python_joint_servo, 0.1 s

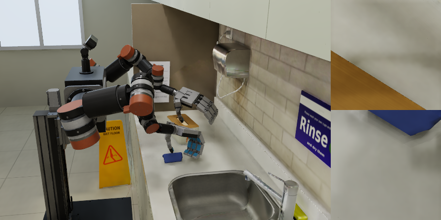R joints 16 73 119 106 155 49 146, 451 -258 55, -23 -15 -96, -97 2 23, 54, tips -99 -59 140, -111 -128 142, -82 -142 138, -57 -161 136. L joints -40 109 -154 67 -50 -30 106, 578 33 117, 18 35 -92, 97 -21 11, 144, tips -104 36 147, -158 206 126, -126 220 127, -95 235 127. Camera 173 -1768 840, 13 93 -34, 99 -14 0
right.servo_j([0.282, 1.281, 2.071, 1.845, 2.704, 0.848, 2.547])
right.gripper.move(0.054)
right.move_thumb(-0.099, -0.059, 0.140)
right.move_index(-0.111, -0.128, 0.142)
right.move_middle(-0.082, -0.142, 0.138)
right.move_ring(-0.057, -0.161, 0.136)
left.servo_j([-0.700, 1.899, -2.680, 1.162, -0.867, -0.527, 1.845])
left.gripper.move(0.144)
left.move_thumb(-0.104, 0.036, 0.147)
left.move_index(-0.158, 0.206, 0.126)
left.move_middle(-0.126, 0.220, 0.127)
left.move_ring(-0.095, 0.235, 0.127)

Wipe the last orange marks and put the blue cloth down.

right.servo_j([0.266, 1.300, 2.070, 1.846, 2.734, 0.874, 2.541])
right.gripper.move(0.055)
left.move_thumb(-0.104, 0.037, 0.147)
left.move_index(-0.158, 0.207, 0.126)
left.move_ring(-0.095, 0.236, 0.126)
